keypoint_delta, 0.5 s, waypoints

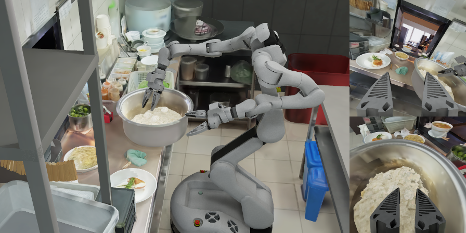R -161 1357 2227, -33 83 -45, -81 0 59, 56. L 67 1252 1881, -93 36 11, -2 -33 94, 119. Base. Camera 1491, 0 54 84, 100 0 0

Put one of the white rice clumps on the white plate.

R499533503505499498498500503 B500500500
